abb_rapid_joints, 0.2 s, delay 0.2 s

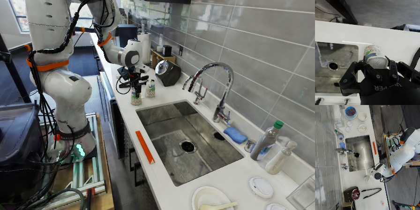R joints 38 7 2 -145 -1 152 34, 352 296 255, -2 -1 -100, -11 99 0, 69. Camera 123 -592 803, 34 75 -57, 93 -37 6
MoveAbsJ [37.6,7.2,2.0,-144.7,-1.2,151.5,33.7], vmax, fine, tool0;
g_MoveTo 69.1;

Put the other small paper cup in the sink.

MoveAbsJ [37.6,8.0,2.0,-144.7,-1.4,152.6,33.8], vmax, fine, tool0;
g_MoveTo 68.8;
